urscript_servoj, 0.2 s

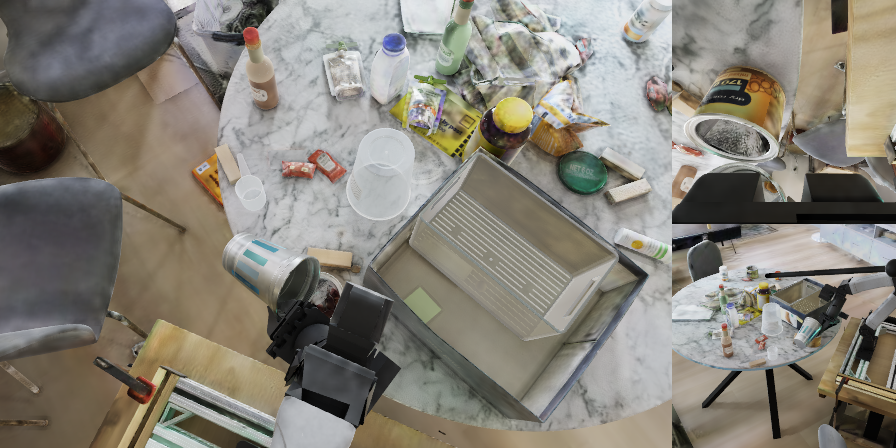R joints 0 64 37 -48 -28 108, 217 117 107, 24 47 -85, -96 27 -12, 5. Camera 143 -5 749, 32 14 -94, 39 -92 0
servoj([0.0006, 1.1098, 0.6537, -0.8411, -0.4911, 1.8823])
rq_move(238)

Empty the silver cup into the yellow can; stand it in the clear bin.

servoj([-0.0051, 1.0778, 0.6470, -0.8139, -0.5347, 1.8832])
rq_move(255)
